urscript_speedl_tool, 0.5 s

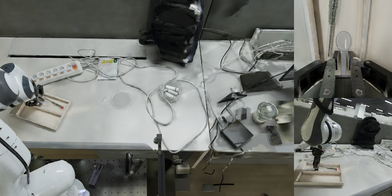R -606 1132 528, 0 100 0, -33 0 -94, 23. Camera 1150, 1 90 44, 100 -1 0

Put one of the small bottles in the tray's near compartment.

speedl(in_tool([0.001, 0.000, 0.000, 0.00, 0.00, 0.00]), a=5)
rq_move(188)
